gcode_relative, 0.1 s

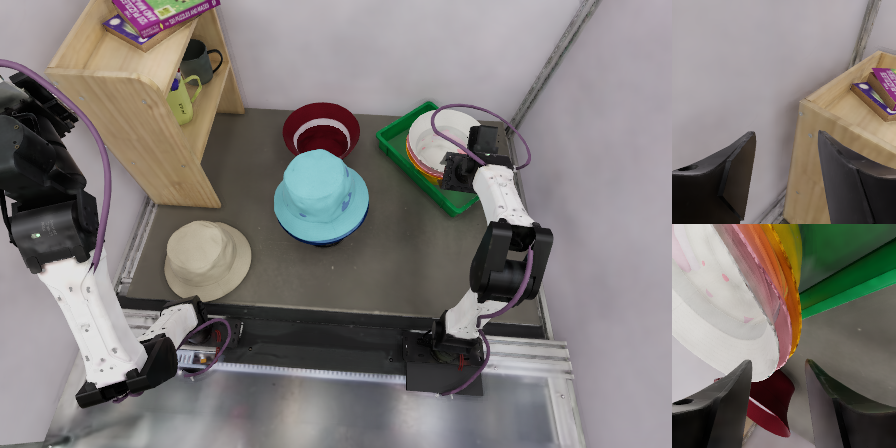R 441 -305 153, 54 -4 -84, -84 9 -54, 43. L 216 451 570, 73 66 19, 66 -75 9, 50. Camera -164 -47 958, 47 3 -88, 7 -100 0

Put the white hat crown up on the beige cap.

T1 G91 G1 X0.1 Y0.1 Z0.3 A0.0 B0.0 C0.0 S43.5
T2 G91 G1 X0.0 Y0.0 Z0.0 A0.0 B0.0 C0.0 S50.3
